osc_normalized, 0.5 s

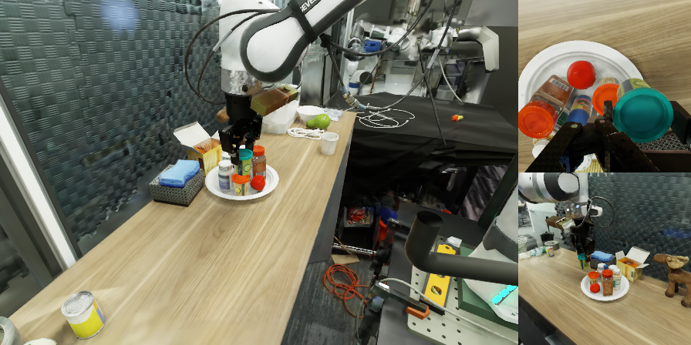R 593 73 140, 3 -1 -100, 7 100 -1, 51. Camera 246 588 470, 43 -74 -52, -86 -50 0

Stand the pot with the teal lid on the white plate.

[0.066, -0.095, -0.006, -0.003, -0.005, -0.015, 0.73]
